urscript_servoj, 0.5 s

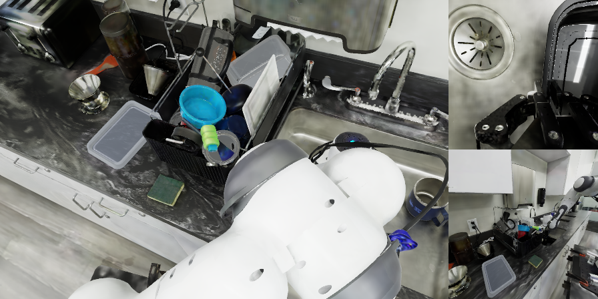R joints -52 50 19 -113 -43 157 -85, 497 -271 41, 1 -1 -100, -100 9 -1, 18. Camera 50 -221 1046, 48 26 -83, 27 -95 -14
servoj([-0.9058, 0.8789, 0.3326, -1.9805, -0.7441, 2.7483, -1.4857])
rq_move(204)

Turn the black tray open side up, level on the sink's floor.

servoj([-0.9566, 0.7950, 0.4104, -2.0087, -0.6862, 2.6605, -1.5246])
rq_move(254)
